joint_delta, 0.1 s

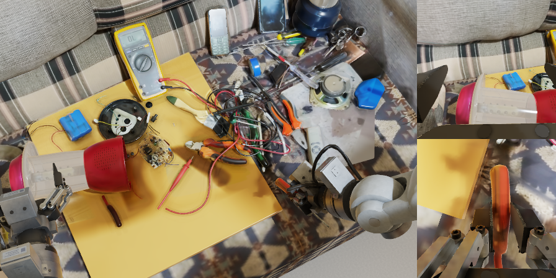R joints -13 21 -82 109 81 -3 30, 328 -264 11, 45 15 -88, 31 -95 -1, 20. L joints 76 -80 -30 -115 -5 25 5, 534 215 238, 94 -13 -30, -15 -99 -2, 98. Camera 123 51 1076, 35 -18 -92, -45 -89 0

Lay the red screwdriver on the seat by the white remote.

R492510497486499505500516
